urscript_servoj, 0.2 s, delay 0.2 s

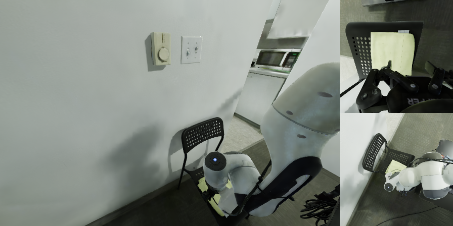R joints 27 61 -1 -108 -32 158 57, 469 205 -176, -2 -27 -96, 0 96 -27, 89. Camera 334 547 492, 76 -41 -51, -48 -88 -1
servoj([0.4755, 1.0638, -0.0130, -1.8783, -0.5669, 2.7573, 0.9898])
rq_move(0)

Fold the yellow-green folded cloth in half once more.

servoj([0.4839, 1.0933, -0.0166, -1.8462, -0.5769, 2.7689, 1.0181])
